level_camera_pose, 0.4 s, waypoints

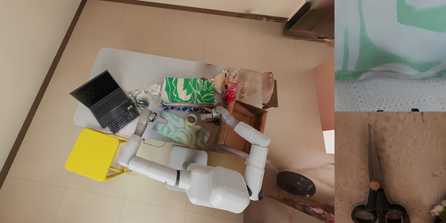R 466 1231 275, 28 96 -1, 0 2 100, 18. L -118 1180 275, 7 99 9, -44 11 -89, 33. Camera 1251, 0 96 28, 100 0 0
R617808319528596499500502600018 L470795319507599509456511411033

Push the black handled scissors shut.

R616809318528596497500503600018 L458795319500600508449506414033
